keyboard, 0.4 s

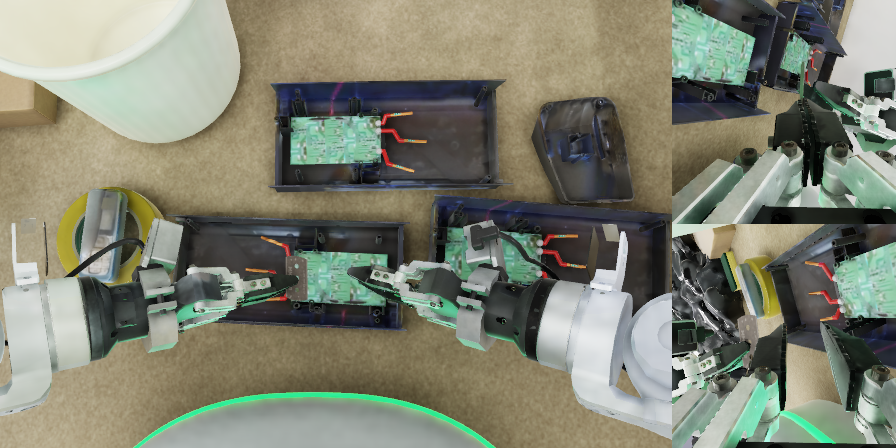R 3 589 53, -82 52 24, 44 84 -32, 20. L -71 565 47, 83 52 20, 48 -85 22, 0. Camera 713, -4 98 18, 100 4 0

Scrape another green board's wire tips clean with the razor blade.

R> d4 r24 s1 k2 e1 j15 L> d21 r13 w3 k4 q3 l16 x1
